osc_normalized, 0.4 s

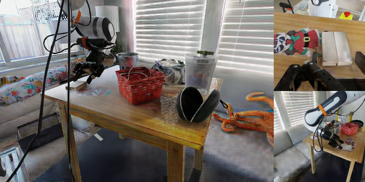R 371 218 18, -77 -40 -50, -47 88 0, 70. Camera 106 -439 248, 61 69 -39, 74 -67 -2

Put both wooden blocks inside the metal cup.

[-0.007, -0.001, 0.005, 0.003, -0.005, -0.007, -0.59]
